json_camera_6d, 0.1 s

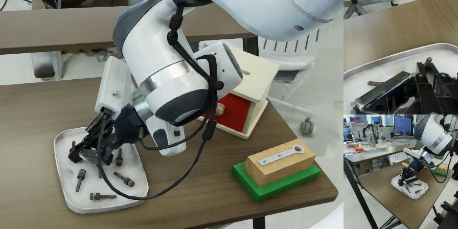R -176 73 938, -80 46 39, 1 -63 77, 12. Camera 690, 15 -76 -63
{"arm": {"position": [-0.176, 0.073, 0.938], "rotation": [-0.602, -0.623, -0.499, 0.015, -0.633, 0.774], "gripper": 0.012}}

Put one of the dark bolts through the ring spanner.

{"arm": {"position": [-0.173, 0.063, 0.927], "rotation": [-0.618, -0.614, -0.490, 0.014, -0.632, 0.775], "gripper": 0.000}}
